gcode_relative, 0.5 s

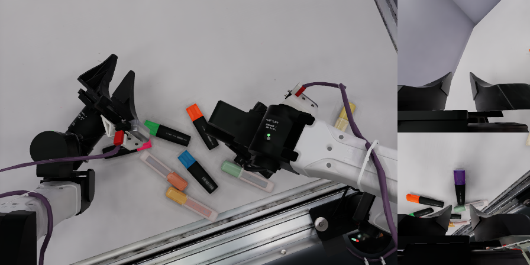R 190 -121 53, 11 -18 -98, -86 -52 -1, 50. L 411 68 123, 54 -84 5, -49 -37 -79, 50. Camera 174 -1 734, 13 -5 -99, -32 -95 0

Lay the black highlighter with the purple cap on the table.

T1 G91 G1 X0.0 Y0.0 Z0.0 A0.0 B0.0 C0.0 S50.6
T2 G91 G1 X16.4 Y-17.0 Z1.3 A8.0 B-9.2 C-8.9 S50.0
